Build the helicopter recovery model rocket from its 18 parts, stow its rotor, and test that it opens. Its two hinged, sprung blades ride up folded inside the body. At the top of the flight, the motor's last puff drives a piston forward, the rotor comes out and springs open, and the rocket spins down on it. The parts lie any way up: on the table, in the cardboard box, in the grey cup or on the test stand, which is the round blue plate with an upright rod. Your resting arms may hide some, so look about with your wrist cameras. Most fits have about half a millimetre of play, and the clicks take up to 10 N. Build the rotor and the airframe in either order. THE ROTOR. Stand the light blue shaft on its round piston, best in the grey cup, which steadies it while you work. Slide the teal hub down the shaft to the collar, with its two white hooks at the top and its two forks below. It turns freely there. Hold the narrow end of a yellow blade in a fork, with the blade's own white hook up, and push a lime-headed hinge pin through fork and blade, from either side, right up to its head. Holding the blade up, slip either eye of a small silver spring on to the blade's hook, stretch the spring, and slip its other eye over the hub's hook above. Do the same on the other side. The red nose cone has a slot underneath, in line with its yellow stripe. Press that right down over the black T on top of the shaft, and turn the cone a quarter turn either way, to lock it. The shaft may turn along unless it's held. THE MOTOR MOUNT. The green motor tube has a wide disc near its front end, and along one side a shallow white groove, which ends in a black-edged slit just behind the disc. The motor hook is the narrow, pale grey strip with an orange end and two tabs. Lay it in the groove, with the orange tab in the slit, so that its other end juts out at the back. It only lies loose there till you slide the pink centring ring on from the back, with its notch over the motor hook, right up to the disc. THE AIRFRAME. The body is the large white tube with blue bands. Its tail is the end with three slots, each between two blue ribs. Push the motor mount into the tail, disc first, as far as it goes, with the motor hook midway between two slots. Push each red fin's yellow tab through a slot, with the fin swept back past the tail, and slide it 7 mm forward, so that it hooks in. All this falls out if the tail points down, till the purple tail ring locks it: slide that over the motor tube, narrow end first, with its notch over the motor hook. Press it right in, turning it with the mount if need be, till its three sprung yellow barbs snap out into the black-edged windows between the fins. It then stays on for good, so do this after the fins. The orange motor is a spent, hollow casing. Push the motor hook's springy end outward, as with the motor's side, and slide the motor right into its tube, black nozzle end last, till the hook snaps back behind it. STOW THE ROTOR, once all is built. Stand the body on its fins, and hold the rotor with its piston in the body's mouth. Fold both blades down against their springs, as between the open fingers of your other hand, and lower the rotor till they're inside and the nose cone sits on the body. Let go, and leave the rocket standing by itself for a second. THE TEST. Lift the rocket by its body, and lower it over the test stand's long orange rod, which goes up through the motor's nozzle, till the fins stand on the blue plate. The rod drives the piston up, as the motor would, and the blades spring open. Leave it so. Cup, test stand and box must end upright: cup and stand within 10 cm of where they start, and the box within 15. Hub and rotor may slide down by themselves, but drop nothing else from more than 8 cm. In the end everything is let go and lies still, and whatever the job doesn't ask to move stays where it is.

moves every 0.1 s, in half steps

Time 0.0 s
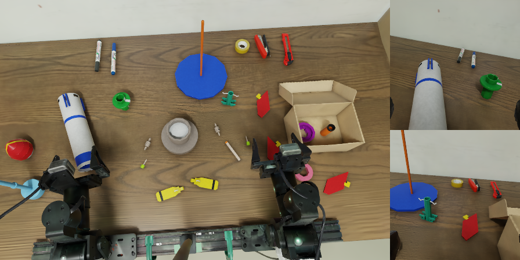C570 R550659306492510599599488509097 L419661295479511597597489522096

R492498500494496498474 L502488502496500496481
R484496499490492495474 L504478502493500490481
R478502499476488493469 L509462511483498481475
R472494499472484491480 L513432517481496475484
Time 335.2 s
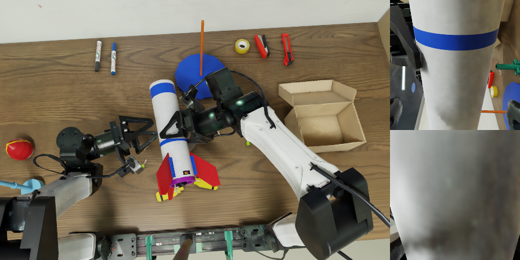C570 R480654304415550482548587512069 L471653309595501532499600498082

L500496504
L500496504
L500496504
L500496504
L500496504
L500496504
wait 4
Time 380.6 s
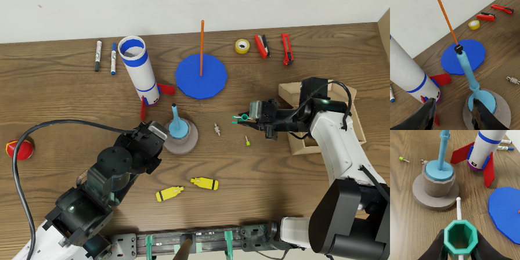C570 R528658318414544524512471595017 L474640305537539584580532449027

R516424497522494505490 L496538498496498508500
R515416487510494507490 L496538498496498508500
R514426495512496505490 L496538496496498506500
R487436511508492500490 L498530498496498506500
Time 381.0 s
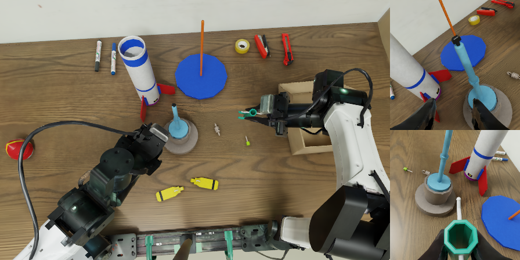C570 R530647317412542523511471595017 L474643305536541584580533449027

R459444514494488498490 L500516500
R451450515484488497490 L500506500
R439462519480490495490 L500506500
R435470523480494495490 L502506500
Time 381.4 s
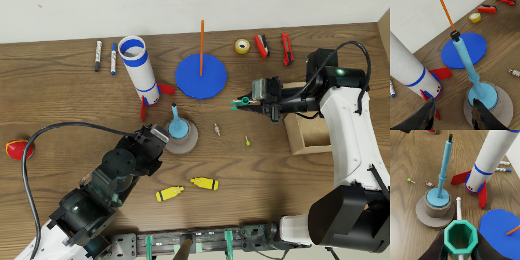C570 R523638320411544515503474596017 L474644305535542584580534450027

R429468524480496495490 L502504500
R451480517482500495490
R449482515482500495490
R439478515482500495490
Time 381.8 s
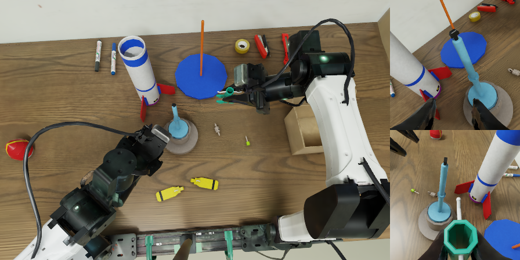C570 R513633323412546509500480598017 L474644305535542584579534450027

R423470514482498495490
R445480509486500497490
R448482505484502497490
R440480503484502495490
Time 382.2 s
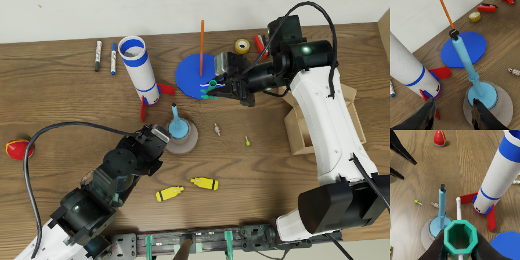C570 R503628324412547505498485599017 L474644305535542584579534450027

R422470502484498495490
R444480501488500497490
R446482499486502497490
R446484497486504497490
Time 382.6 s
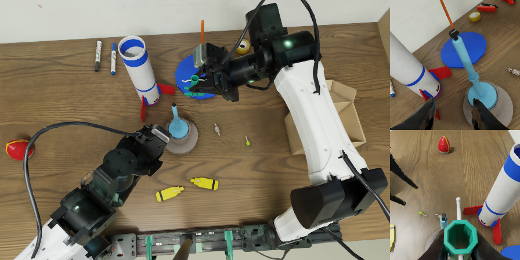C570 R493624324412548501495490599017 L474644305535542584579534450027

R438480495488502497490
R446482493488502497490
R464490498490502497490
R472504499492502498490
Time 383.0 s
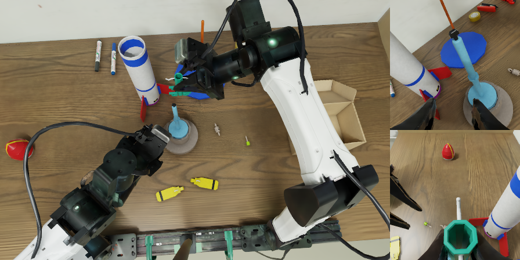C570 R486620323412548498495494600017 L474644305535542584579534450027

R476514497492502498490
R474518493492502496490
R479524489488502495490
R481530489488500495490
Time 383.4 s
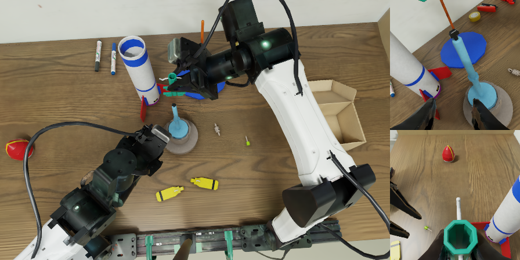C570 R483620322412548498495495600017 L474644305535542584579534450027

R485530489488500495490
R489524485494500496490 L500498500
R495518486498500498490 L500494502500500498500
R499514486 L500494502
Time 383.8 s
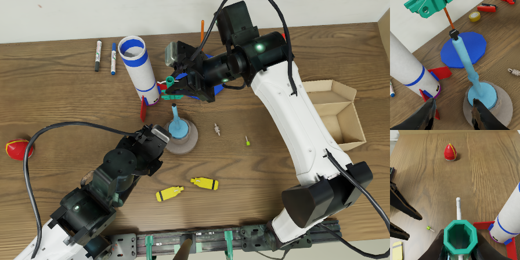C570 R481623322412548496495498600017 L474644305535542584580534450027

R499504486 L500494502
R499498484 L500494502
R499498484 L500494502
R499496484 L500494502
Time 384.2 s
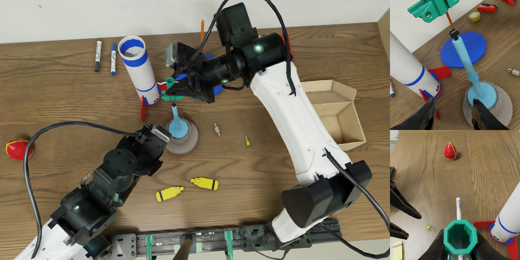C570 R481624322412548496495498600017 L474644305535542584580534450027

R499494484 L500494502
R499492486 L500494500
R500496492 L502494500
L502492500
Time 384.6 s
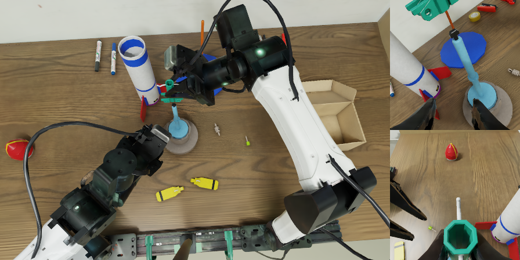C570 R481623320412548497495497600017 L474644305535542584580534450027

R500504500 L500492500
L500494502
L502494500
L502494500
L502494500
L500494502
L500494502
L502494500
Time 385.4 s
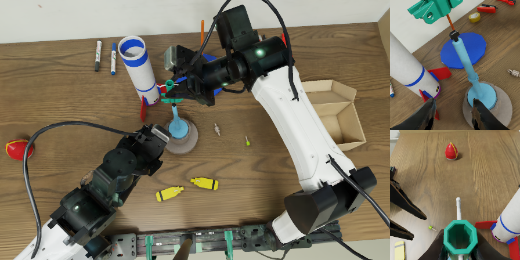C570 R481623320413549497495497600017 L474644305535542584580533450027

L502496500
hold
hold
hold
R500504500
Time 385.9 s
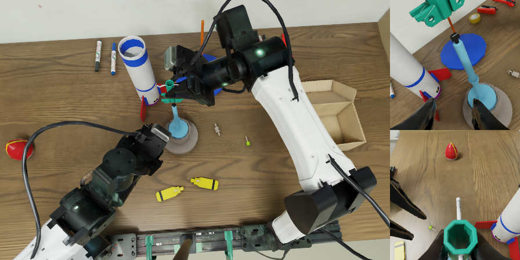C570 R481623320413549497495497600017 L474643305535542584580533450027

R498506500
R500512498
R500514498
R502512496
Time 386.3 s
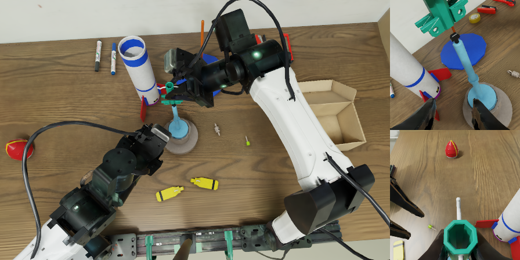C570 R481626320413549496495498600017 L474643305535542584580533450027

R502506496
R502504494
R502502496
R502502496
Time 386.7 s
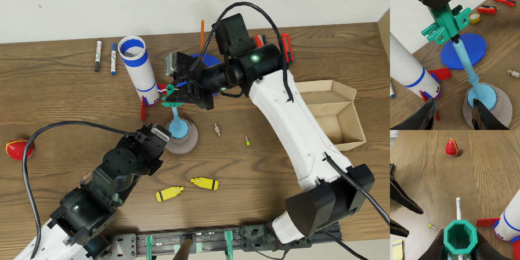C570 R481628320413549496495498600017 L474643305535542584580533450027

R502502498
R502498496
R502494496
R502492498
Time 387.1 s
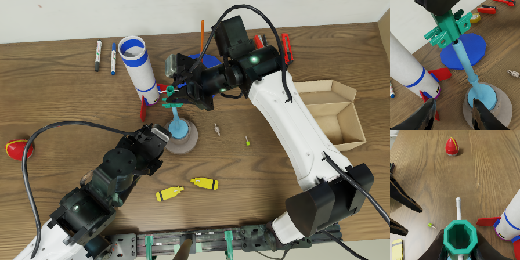C570 R481630320413549496495498600017 L474643305535542584580533450027

R502492498
R502492498
R502492498
R502494498
R500498500
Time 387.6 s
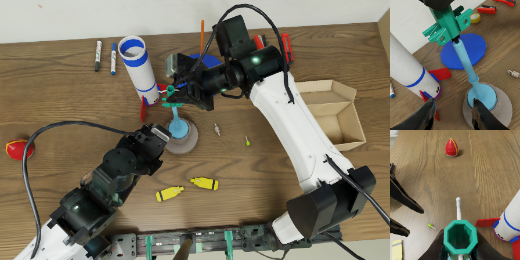C570 R481628320413549497495497600017 L474643305535542584580533450027

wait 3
R500502500
R498504500
R498512502496502498490
R498516502494504496490
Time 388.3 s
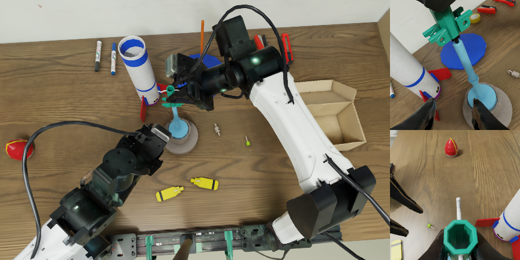C570 R481629320413549497495497600017 L474643305535542584580533450027

R496520502496504496490
R496520502
R502520502
R506516502
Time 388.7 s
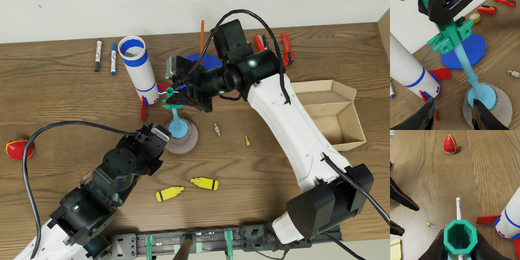C570 R481632320413550497496499600017 L474643305535542584580533450027

R508512502500500502490
R510510503502498504490
R510508503
R506506500
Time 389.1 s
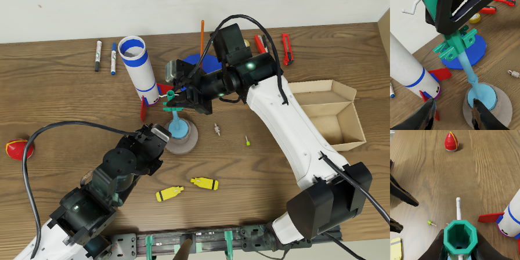C570 R481635320413550496496500600017 L474643305535542584580533450027

R504504498504498504490
R504502498
R504498498
R504496500
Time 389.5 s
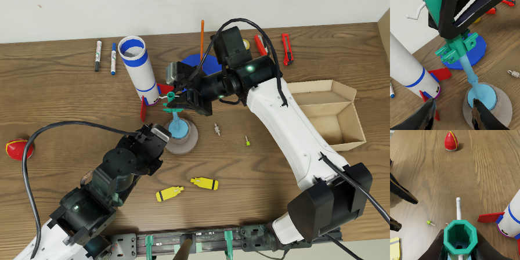C570 R481636320413549497496499600017 L474643305535542584580533450027

R504496500
R504496500
R502496500
R502498500
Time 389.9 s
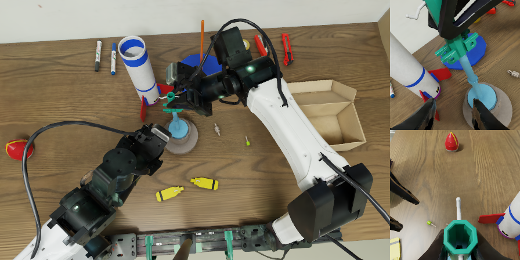C570 R481635319413549496495498600017 L474643305535542584580533450027

R504498502
hold
hold
hold
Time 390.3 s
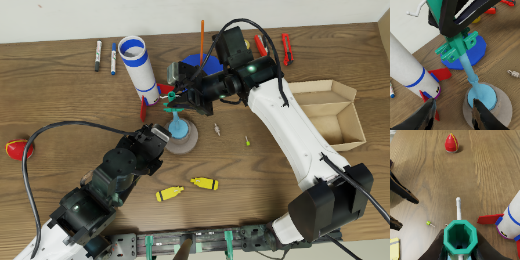C570 R481635320412548497495498600017 L474643305535542584580533450027

hold
R500500500500500498515
R500500500500500498515
R500500500500500498513
hold
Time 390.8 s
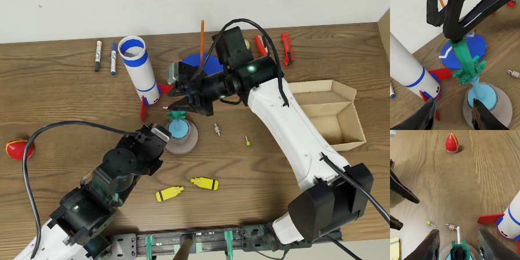C570 R481635319413548496495498600031 L474643305535542584580533450027

hold
hold
R502486506504500502500
R505472510506500502500
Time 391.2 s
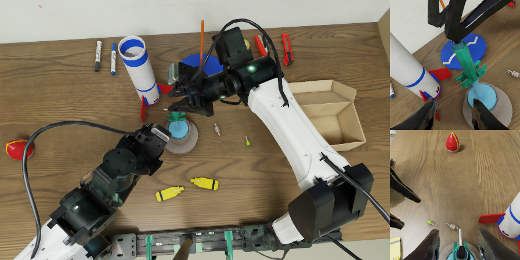C570 R482635319413549496495499600031 L474643305535542584580533450027

R519468513
R527472515504500502500
R529484516
R521488515
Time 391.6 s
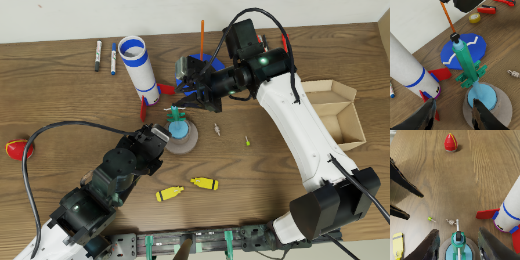C570 R487631320413549497496498600031 L474643305535542584580533450027

R515494511502498502500
R512500509
R512502507
R514500507
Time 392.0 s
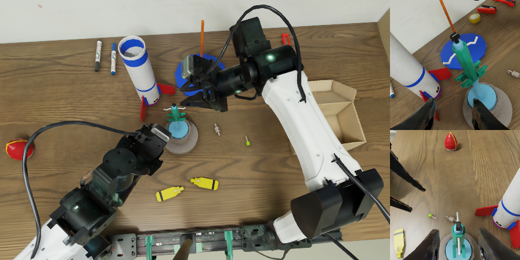C570 R489630320413549497496498600031 L474643305535542584580533450027

R514498505
R510496507
R504496506
R500494506
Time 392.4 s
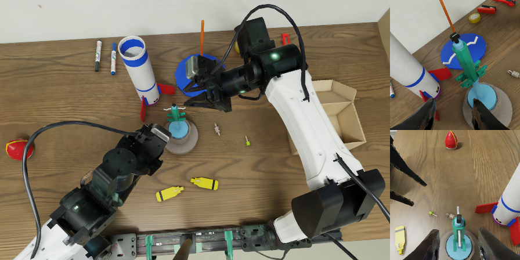C570 R491631320413549497495498600031 L474643305535542584580533450027

R498496506
R498496506
R498496506
R498498506
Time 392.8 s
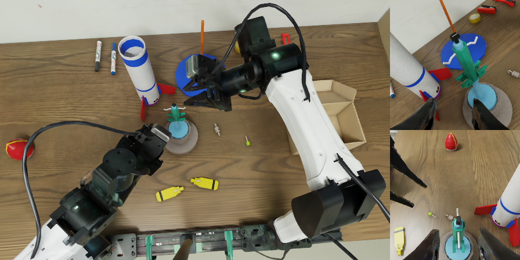C570 R491629320413549497495497600031 L474643305535542584580533450027

R498502506
R498504504
R500508504
R500508504
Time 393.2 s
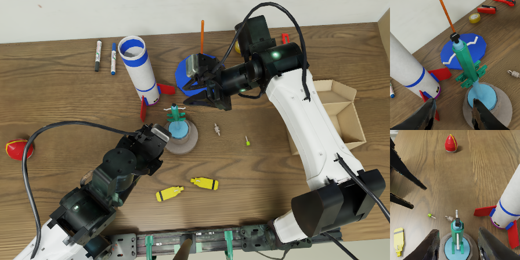C570 R491629320412548497495497600031 L474643305535542584580533450027

R500506504
hold
hold
hold
hold
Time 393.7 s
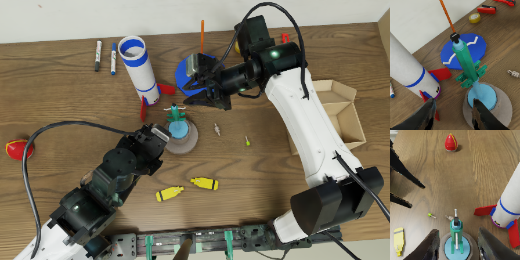C570 R491630321412548497495497600031 L474643305535542584580533450027

R513512491500502496517 L490514499494498498506
R527522483502506492517 L482528499486496497506
R543542472503510488515 L468552494478494499505
R556552461505512486507 L463568488472494499500
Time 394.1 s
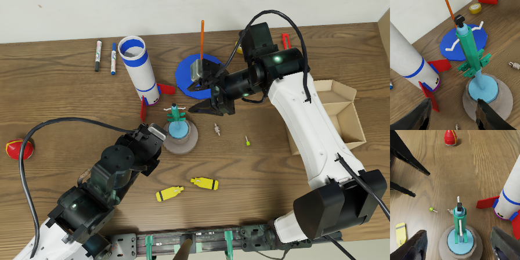C570 R495635319414550498498500600052 L471647305533548581581531449034

R558548459509510486500 L463574484472494499500
R556552457509510486500 L461584476470494498500
R554558455507508486500 L460590468468494500500
R555564451505508486500 L458592466466492500500
